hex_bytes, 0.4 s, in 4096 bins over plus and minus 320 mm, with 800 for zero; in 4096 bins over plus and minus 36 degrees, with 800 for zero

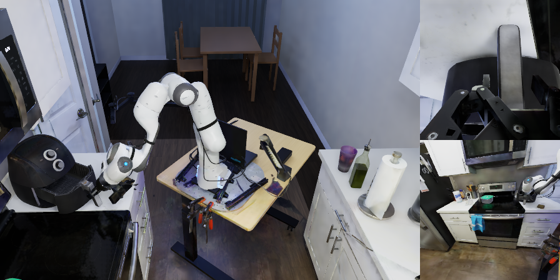R -571 1079 1137, -61 74 27, -40 0 -92, 60. Camera 1160, 0 56 83, 100 0 0

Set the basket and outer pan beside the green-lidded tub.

7FF7FC7AF800800800516
